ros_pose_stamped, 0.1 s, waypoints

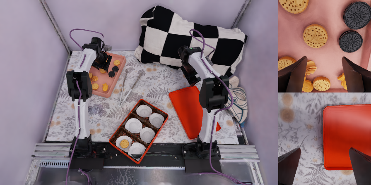R 413 -281 122, 14 -48 -87, -95 -30 1, 89. L 526 276 78, 36 -11 -93, -35 -94 -2, 61. Camera -180 6 971, 50 2 -86, 1 -100 -2
right_pose: {position: {x: 0.4134, y: -0.2812, z: 0.1224}, orientation: {x: 0.782, y: -0.569, z: 0.203, w: 0.156}}
right_gripper: {position: 0.0892}
left_pose: {position: {x: 0.5264, y: 0.2758, z: 0.0776}, orientation: {x: 0.966, y: -0.177, z: 0.189, w: 0.024}}
left_gripper: {position: 0.0605}

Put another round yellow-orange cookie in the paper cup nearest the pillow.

right_pose: {position: {x: 0.4128, y: -0.2809, z: 0.1231}, orientation: {x: 0.784, y: -0.567, z: 0.201, w: 0.152}}
left_pose: {position: {x: 0.5405, y: 0.2817, z: 0.0793}, orientation: {x: 0.961, y: -0.187, z: 0.200, w: 0.042}}
left_gripper: {position: 0.0614}
